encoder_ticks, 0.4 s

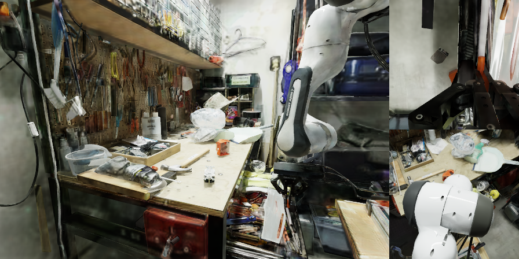R joints -37 26 -3 -151 2 179 41, 300 -265 -147, -2 -1 -100, 99 12 -2, 7. Camera 297 484 252, 47 -87 -17, -88 -47 -1
1623,2349,2017,334,2067,4084,2514,7

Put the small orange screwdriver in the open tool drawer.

1615,2348,2026,331,2091,4089,2483,22
